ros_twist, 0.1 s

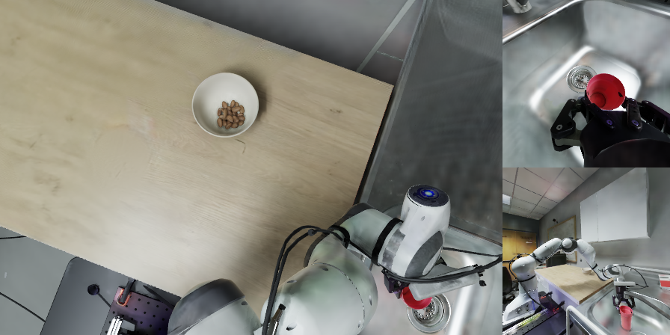R 396 -564 -78, -55 -38 -74, -57 82 0, 70. Camera 437 -127 869, 13 4 -99, 33 -95 0

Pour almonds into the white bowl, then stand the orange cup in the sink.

twist: {linear: {x: 0.000, y: 0.000, z: 0.000}, angular: {x: 0.00, y: 0.00, z: 0.00}}
gripper: {position: 0.088}
